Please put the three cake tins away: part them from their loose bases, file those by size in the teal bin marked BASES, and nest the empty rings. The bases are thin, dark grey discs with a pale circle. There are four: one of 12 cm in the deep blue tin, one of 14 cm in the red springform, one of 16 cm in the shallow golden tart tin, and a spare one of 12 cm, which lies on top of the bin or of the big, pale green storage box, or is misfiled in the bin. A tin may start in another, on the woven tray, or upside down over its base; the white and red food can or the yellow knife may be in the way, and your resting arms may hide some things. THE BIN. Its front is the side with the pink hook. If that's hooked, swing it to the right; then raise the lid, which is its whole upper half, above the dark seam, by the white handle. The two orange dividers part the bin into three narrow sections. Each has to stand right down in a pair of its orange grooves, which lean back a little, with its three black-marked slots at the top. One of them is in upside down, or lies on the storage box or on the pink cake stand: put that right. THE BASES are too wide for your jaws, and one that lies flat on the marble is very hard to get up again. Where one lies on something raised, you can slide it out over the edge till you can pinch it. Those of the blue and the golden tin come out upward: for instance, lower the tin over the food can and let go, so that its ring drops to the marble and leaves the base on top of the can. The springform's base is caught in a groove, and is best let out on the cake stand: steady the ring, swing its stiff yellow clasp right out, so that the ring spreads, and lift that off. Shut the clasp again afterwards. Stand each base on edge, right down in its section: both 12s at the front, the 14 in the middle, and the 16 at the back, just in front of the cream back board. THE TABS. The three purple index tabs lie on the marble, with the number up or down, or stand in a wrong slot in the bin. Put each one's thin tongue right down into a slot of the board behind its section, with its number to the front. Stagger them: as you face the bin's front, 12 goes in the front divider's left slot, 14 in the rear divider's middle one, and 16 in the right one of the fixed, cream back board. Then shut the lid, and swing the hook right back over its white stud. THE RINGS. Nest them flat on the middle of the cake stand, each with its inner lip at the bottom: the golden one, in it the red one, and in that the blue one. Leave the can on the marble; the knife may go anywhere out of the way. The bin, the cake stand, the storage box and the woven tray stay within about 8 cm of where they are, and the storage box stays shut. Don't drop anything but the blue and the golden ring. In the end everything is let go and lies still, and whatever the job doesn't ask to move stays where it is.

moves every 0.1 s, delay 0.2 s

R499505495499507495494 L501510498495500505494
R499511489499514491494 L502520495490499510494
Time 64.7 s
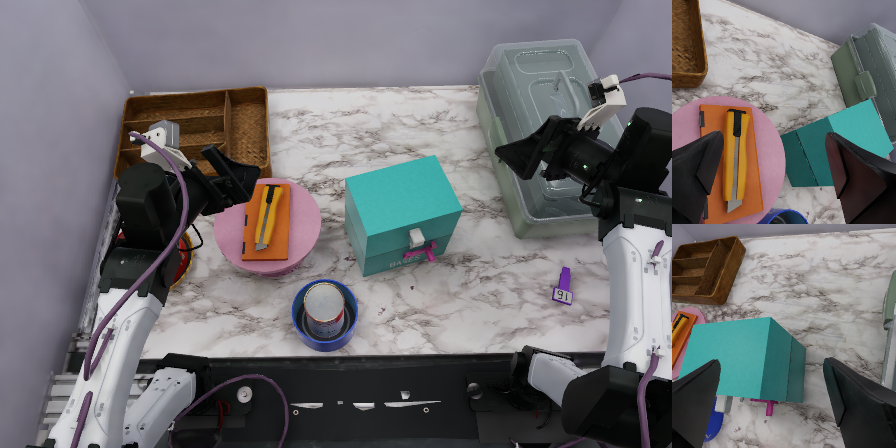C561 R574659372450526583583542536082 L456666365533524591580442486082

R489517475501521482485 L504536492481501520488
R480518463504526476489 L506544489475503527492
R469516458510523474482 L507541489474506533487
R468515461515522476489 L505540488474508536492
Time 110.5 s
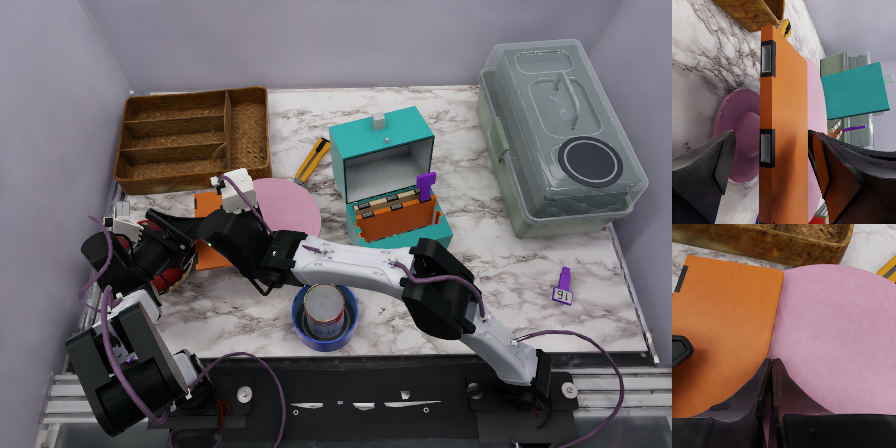C561 R451707365469542585594501534000 L432710363540524589539408508062

hold
L501499500500501500460
L501499501500501501460
L502489501499501500460
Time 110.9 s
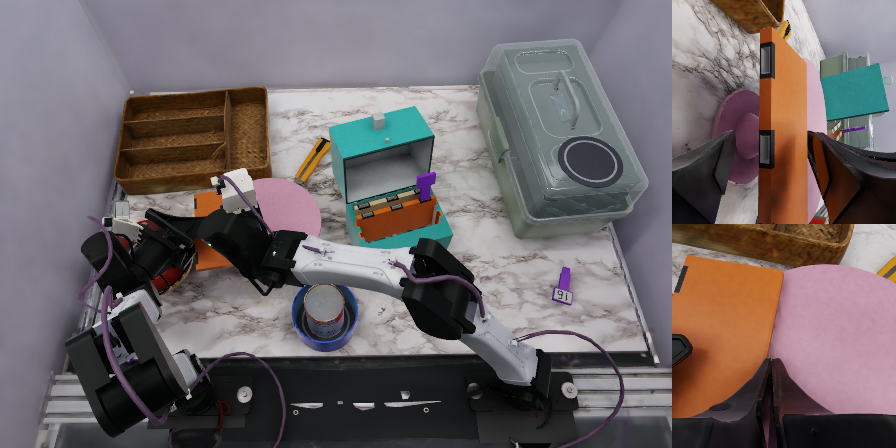C561 R451707365469542585594501534000 L432710363539524589539408508058

L502479502499500499475
L502474502500500500479
L504476501499501501483
L502494499496500500490
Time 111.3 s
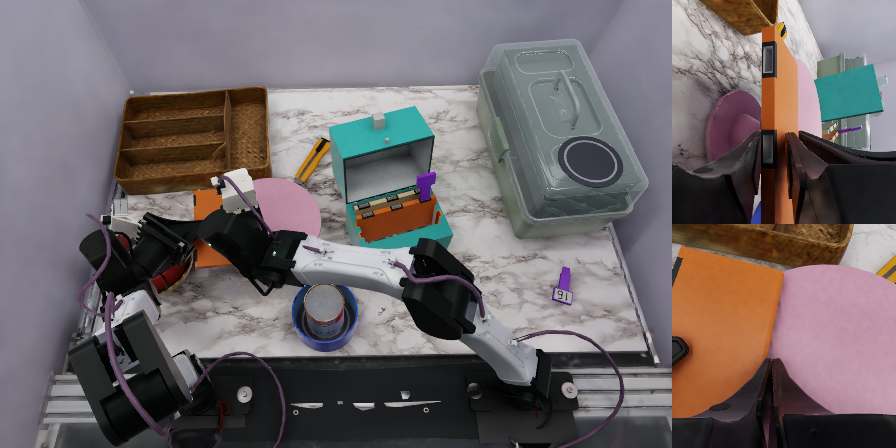C561 R451707365469542585594501534000 L433705363540522589539408505014

L500500499495500499490
L500499501498501500490
L500496502
L500496502
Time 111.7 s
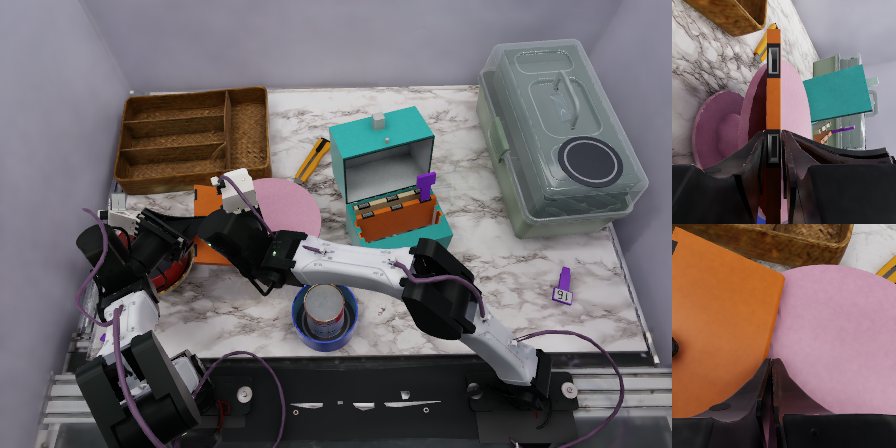C561 R451707365469542585594501534000 L433702363539523589539408507010

L500496502
L500496502
L500497501
L500497501
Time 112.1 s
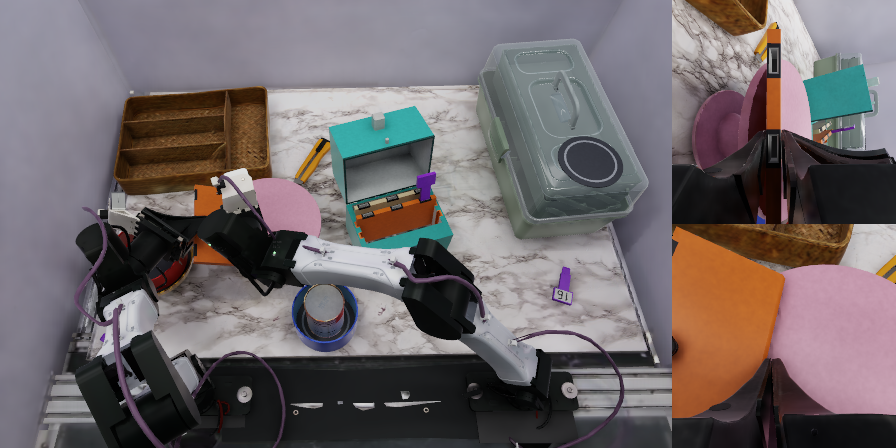C561 R451707365469542585594501534000 L433702363539524589539408508010

hold
hold
hold
hold
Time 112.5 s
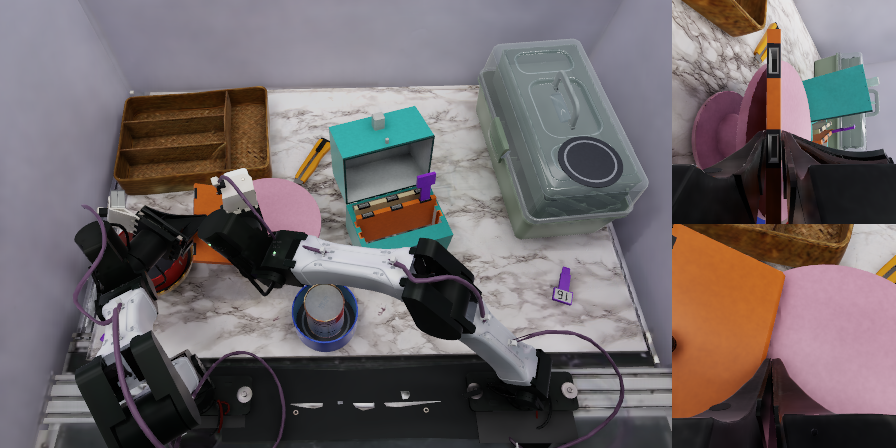C561 R451707365469542585594501534000 L433701363539524589540408508010

R507492501
R513484502
R519476500499500499514
R523468499499500498507
R530465488498495496515
R536463478498491494507
R544463463495482490524
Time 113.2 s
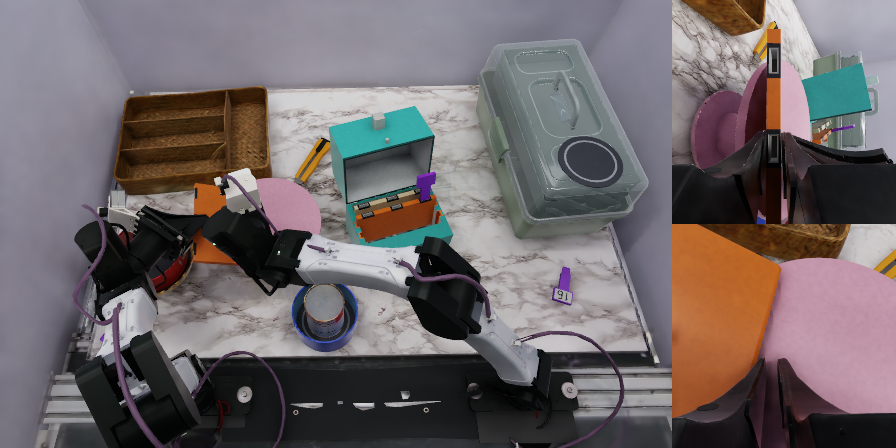C561 R453707364468545584593500536008 L433701363540524588540408507010

R545462452492474487517
R543462448490467486527
R541463446489464487516
R538463446489462490526
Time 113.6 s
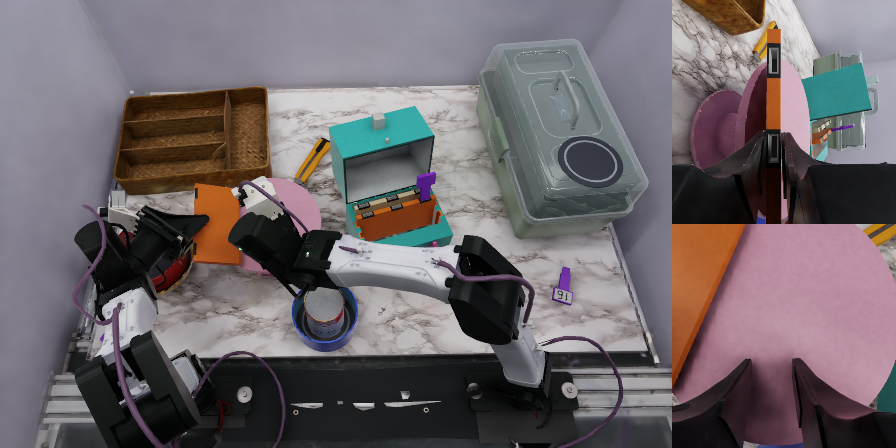C561 R468706353464558573586490550033 L434701363540524588539408507010

R537464447489462493516
R538468450489463496528
R539471452489464499518
R541479461491469502515
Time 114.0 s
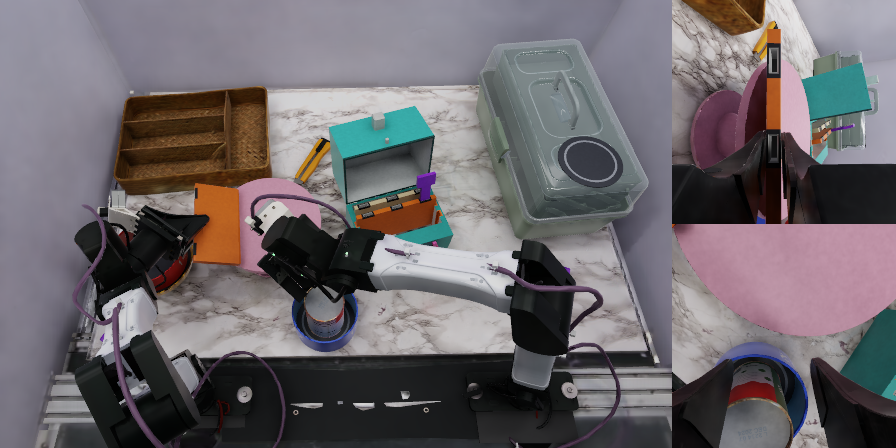C561 R482705336455577546561489578064 L433701363540524588539408507010

R542484469492474504500
R534489479497483507500
R524490486501490510500
R507492493504495512500
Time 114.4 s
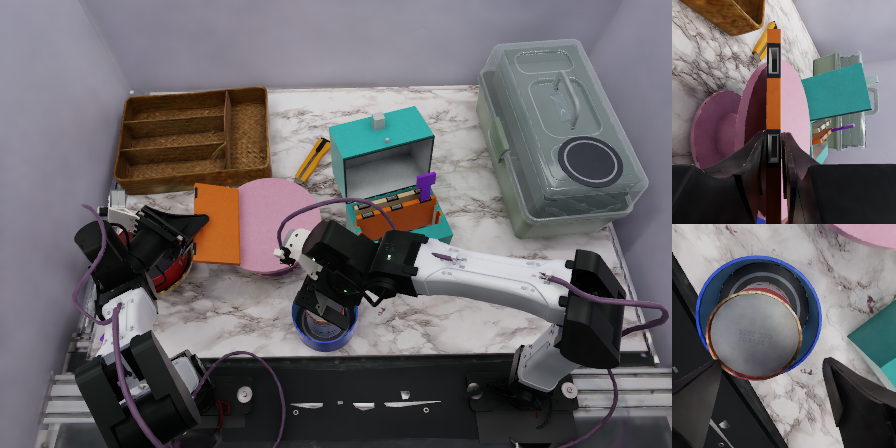C561 R498708323453586520538499593081 L433701363540524589540408507010

R493491500506497513500
R478488507507498514500
R470487510508499514500
R471482511507499513500
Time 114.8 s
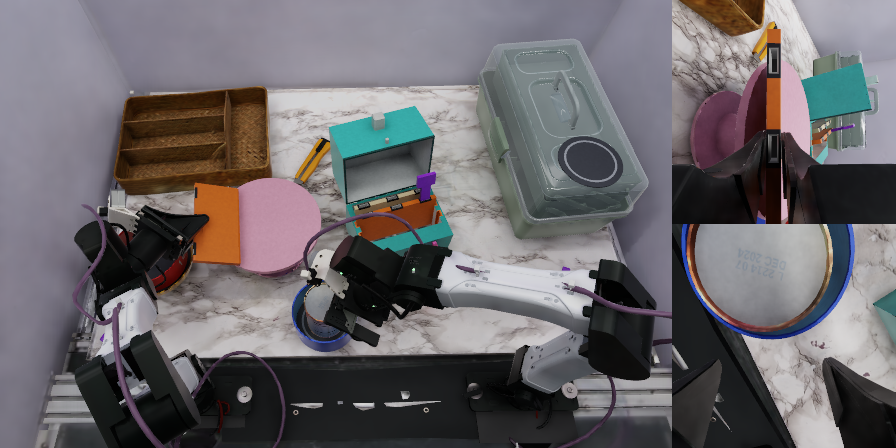C561 R508715317456589513533502594081 L433701363540524589540408507010

R474481510507499512500
R478478509507499512500
R478475508507499512500
R479475508507499512500
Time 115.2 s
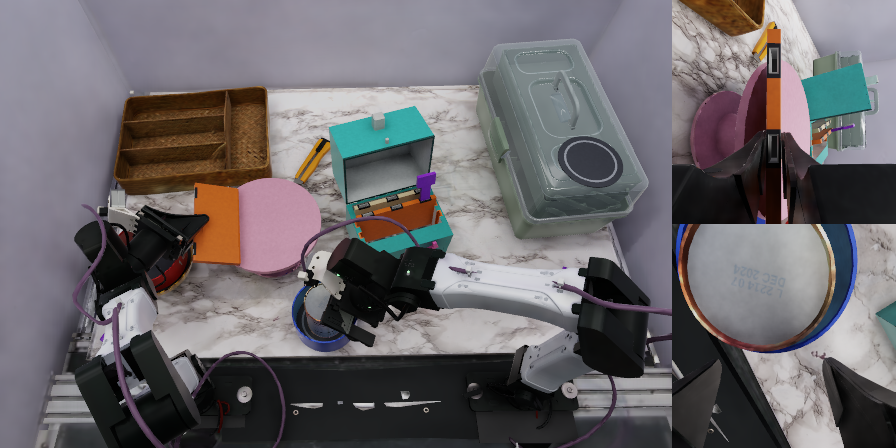C561 R506717318455588514533502594081 L433701363540524589540408507010

R480476508507499512500
R481476508507499511500
R485478507506500510500
R489481506504500507500
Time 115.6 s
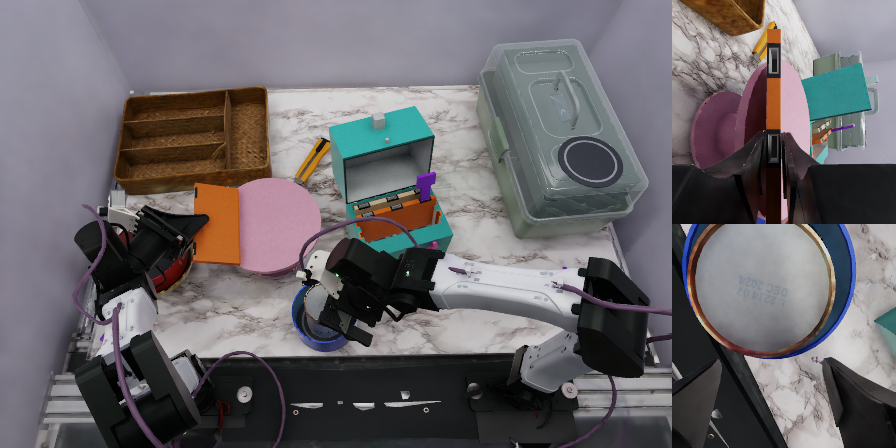C561 R504716318452586515532502595081 L433701363540524589540408507010

R492486505503500505500
R496492504
R499499502
R502502501
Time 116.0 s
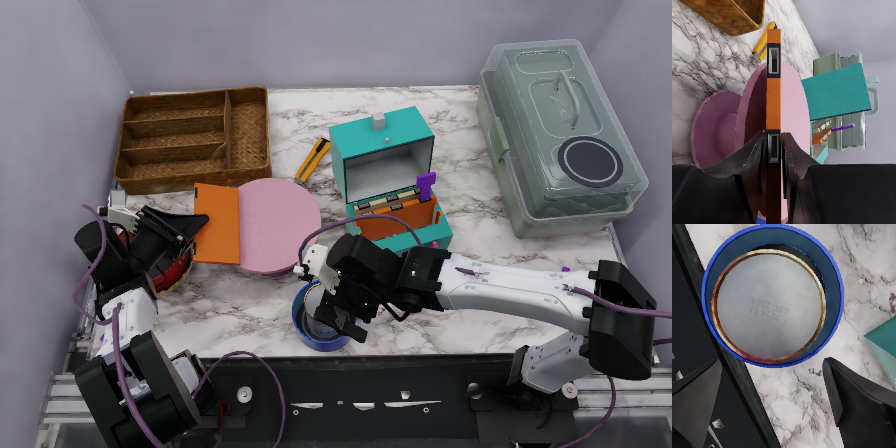C561 R501711319445582517531501595081 L433701363540524589540408507010

R503502500
R502502500
R502502500
R502502500
R502502500
R502502499
R502502499
R502502500
R497504501
R492505502500500500500
R489508504
R486511504
R484512505
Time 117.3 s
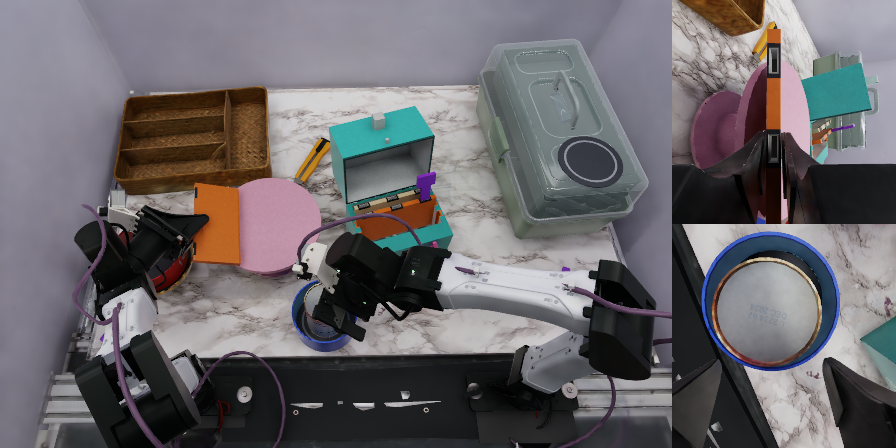C561 R500711320445581518531500595081 L433701363540524589540408507010

R483510505
R482507505
R481506505
R481507505
